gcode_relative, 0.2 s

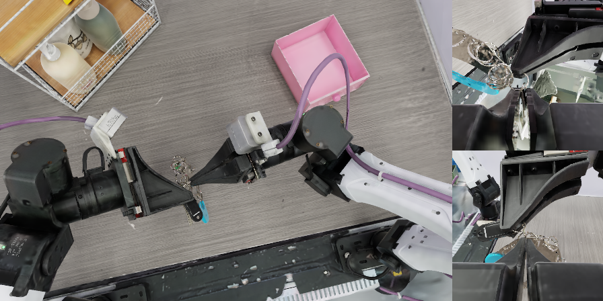R 202 40 234, -16 99 7, 99 16 -3, 3. L 185 68 242, 12 -91 -40, -3 -40 91, 7. Camera 141 5 764, 18 -4 -98, -22 -98 0

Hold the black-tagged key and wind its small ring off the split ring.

T1 G91 G1 X0.1 Y-0.2 Z1.5 A-6.7 B-1.1 C0.1 S0.0
T2 G91 G1 X-0.3 Y-0.5 Z0.0 A0.0 B0.0 C0.0 S0.0
